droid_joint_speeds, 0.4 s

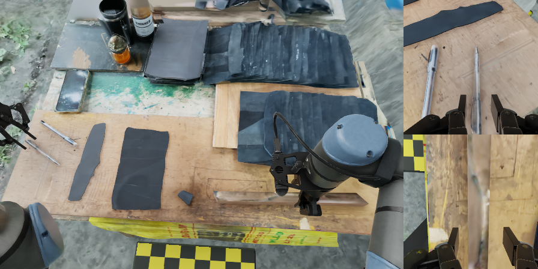R joints -21 -87 -138 -44 90 -24, 251 -195 53, 0 1 -100, 100 4 0, 51. L joints -51 -106 -118 -84 77 163, 368 531 37, -32 -56 -77, -87 50 0, 30. Camera 53 14 736, 45 4 -89, 5 -100 -2

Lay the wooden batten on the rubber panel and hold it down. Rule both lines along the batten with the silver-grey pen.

[0.00, -0.04, -0.02, 0.06, 0.00, 0.02, 0.41, 0.00, -0.03, -0.01, 0.04, 0.00, 0.00, 0.65]
